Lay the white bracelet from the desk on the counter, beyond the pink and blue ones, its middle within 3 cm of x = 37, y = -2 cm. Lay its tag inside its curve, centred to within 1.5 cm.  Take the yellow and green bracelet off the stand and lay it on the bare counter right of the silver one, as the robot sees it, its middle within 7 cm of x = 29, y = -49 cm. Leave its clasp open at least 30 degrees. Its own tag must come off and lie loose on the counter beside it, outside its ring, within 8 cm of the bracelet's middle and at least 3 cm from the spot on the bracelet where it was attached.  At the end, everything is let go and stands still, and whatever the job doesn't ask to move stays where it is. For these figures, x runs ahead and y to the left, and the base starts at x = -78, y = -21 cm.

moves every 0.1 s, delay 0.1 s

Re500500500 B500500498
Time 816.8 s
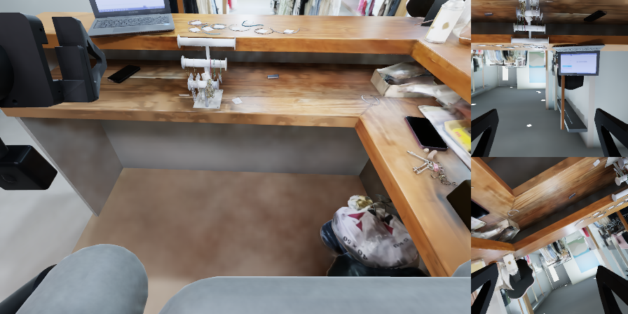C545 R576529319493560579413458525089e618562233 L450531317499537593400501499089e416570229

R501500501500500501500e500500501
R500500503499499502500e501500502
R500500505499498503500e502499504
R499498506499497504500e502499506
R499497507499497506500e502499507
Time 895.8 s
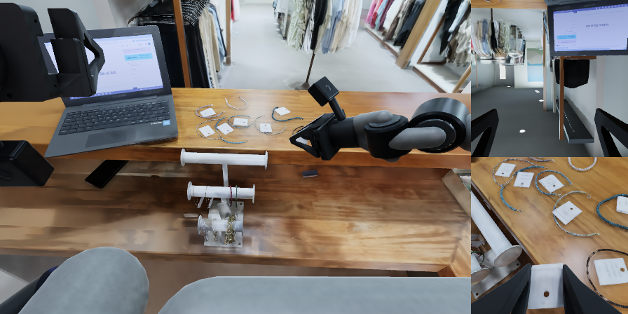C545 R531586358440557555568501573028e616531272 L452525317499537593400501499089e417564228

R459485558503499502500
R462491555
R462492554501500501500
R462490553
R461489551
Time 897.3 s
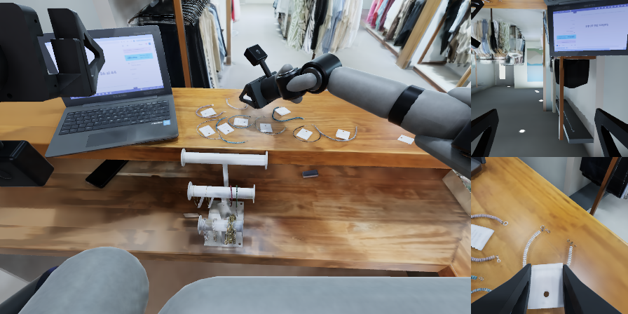C545 R506588401440556557569500572028e584545304 L452525317499537593400501499089e417564228

R498496501
R499497501
R499498500
hold
hold
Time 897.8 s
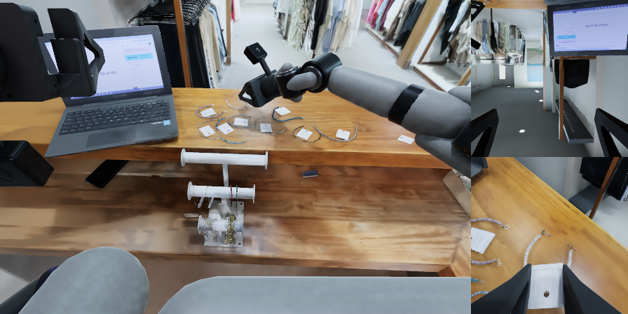C545 R506587401439555557569500572028e582545305 L452525317499537593400501499089e417564228

hold
R495502506500502500500
R489504511500504500500
R484506513500505500500
R482506514500505500500
R489511509500503499500
R494513504
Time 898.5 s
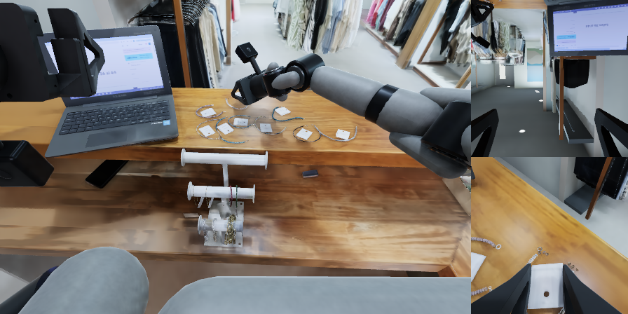C545 R499589406443555561573501568028e575547308 L452525317499537593400501499089e417564228

R499513502
R501513500
R500508499
R500505499
R500503499
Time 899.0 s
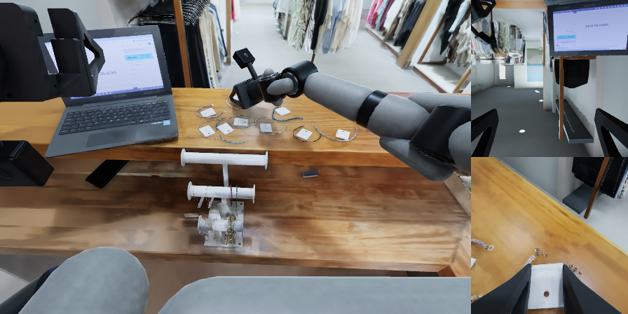C545 R499592407443555562574501567028e573548308 L452525317499537593400501499089e417564228

R500503499
R500503499
R499503499
hold
hold
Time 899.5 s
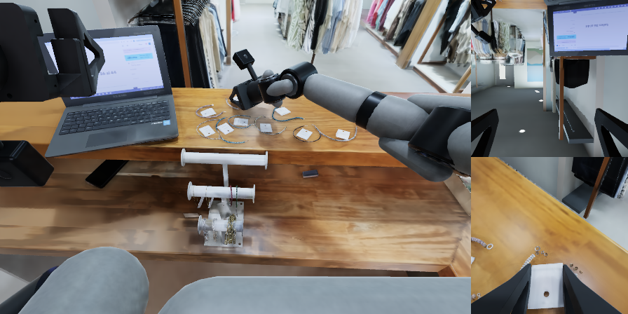C545 R499593407444555562574501567028e573549308 L452525317499537593400501499089e417564228

hold
hold
R501499500500501500514
R500499500500501500509
R500499500500500501505
hold
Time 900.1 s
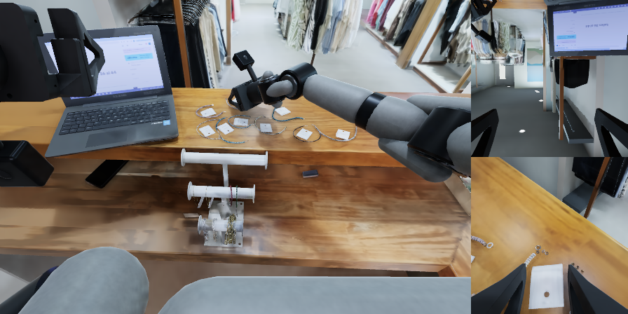C545 R499593407444555562574501567037e573549308 L452525317499537593400501499089e417564228

R500498500
R501498500
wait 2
R501491501
R501484500
R505474495
R510463492
R515463490
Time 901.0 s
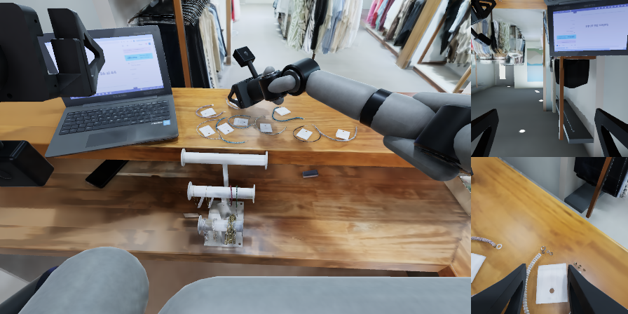C545 R499587405442555561574502568037e576547307 L452525317499537593400501499089e417564228

R519469489
R516479490
R513483493
R507489497
R504493500
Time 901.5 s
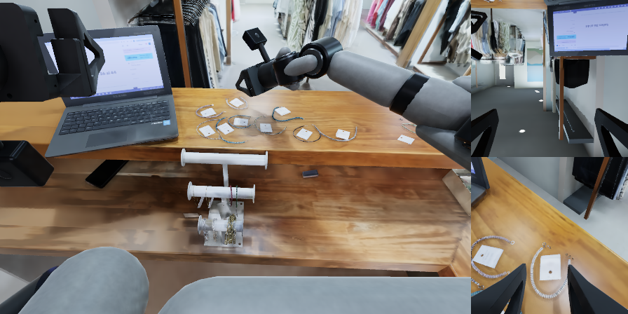C545 R505578400443555561574502567037e584543305 L452525317499537593400501499089e417564228

R502496500
R502496500
R501496500
R500496500
R500496500
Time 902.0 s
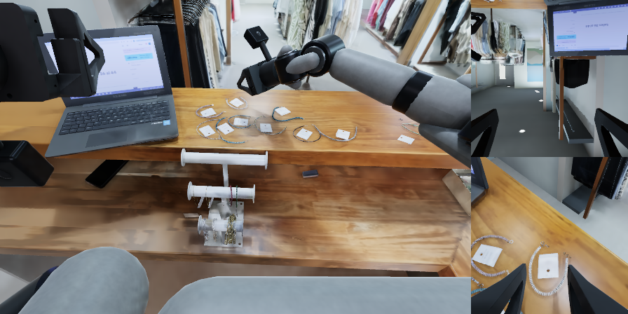C545 R506577400443555562574501567037e584542305 L452525317499537593400501499089e417564228

R500498500
hold
hold
hold
hold
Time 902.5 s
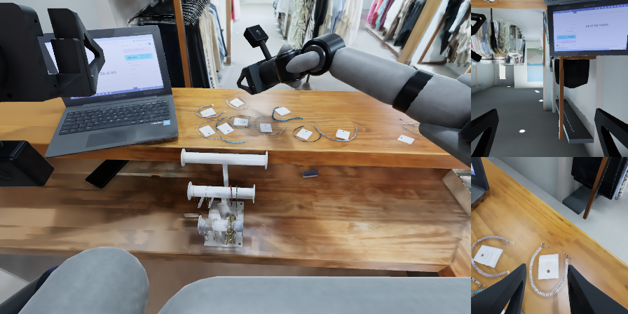C545 R506577400443555562574501567037e584542305 L452525317499537593400501499089e417564228

hold
hold
hold
hold
hold
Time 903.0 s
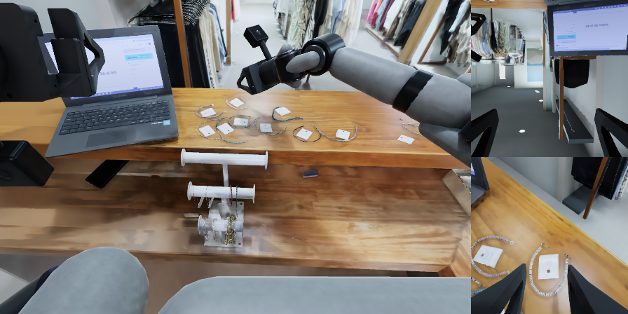C545 R506577400443555562574501567037e584542305 L452525317499537593400501499089e417564228

hold
hold
hold
hold
hold
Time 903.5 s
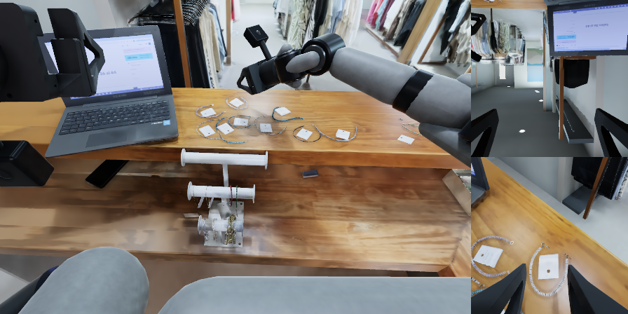C545 R506577400443555562574501567037e584542305 L452525317499537593400501499089e417564228

done
